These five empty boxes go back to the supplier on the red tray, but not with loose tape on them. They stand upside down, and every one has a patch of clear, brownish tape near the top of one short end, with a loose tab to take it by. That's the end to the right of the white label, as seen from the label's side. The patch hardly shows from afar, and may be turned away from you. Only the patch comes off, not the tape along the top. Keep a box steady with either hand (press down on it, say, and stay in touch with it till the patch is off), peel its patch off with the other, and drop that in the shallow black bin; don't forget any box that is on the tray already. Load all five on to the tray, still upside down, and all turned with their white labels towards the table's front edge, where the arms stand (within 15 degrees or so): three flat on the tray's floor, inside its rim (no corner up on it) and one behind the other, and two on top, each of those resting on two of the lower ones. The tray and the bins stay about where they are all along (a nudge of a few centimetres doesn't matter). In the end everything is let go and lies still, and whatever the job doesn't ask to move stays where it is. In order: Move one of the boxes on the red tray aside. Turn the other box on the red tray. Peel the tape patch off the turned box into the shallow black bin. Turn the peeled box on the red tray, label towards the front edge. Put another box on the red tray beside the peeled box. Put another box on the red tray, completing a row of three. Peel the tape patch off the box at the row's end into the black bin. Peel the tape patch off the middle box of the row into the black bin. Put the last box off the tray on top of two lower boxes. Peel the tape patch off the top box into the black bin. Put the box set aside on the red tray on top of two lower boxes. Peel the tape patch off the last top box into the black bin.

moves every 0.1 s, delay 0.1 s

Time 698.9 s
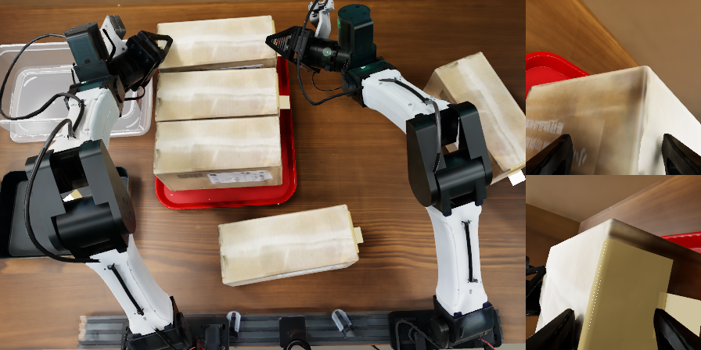C573 R507699382415531543544587524051 L450698380544551574559422520056

R506495494500497501500 L491496500
R507495494501497501500 L491496500
R507495494501497500500 L491496500
R507496495 L491497500
R506496497 L493498500
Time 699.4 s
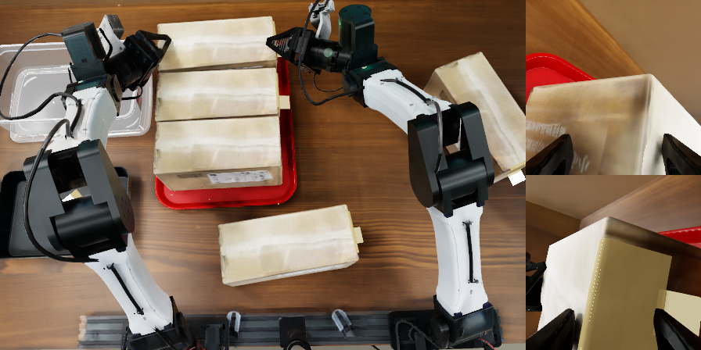C573 R507699381414531541543587524051 L449697380544551574558421519056

R504496498 L496498500
R503496499 L498499500
R502497501 L498499500
R502497502
R502497502
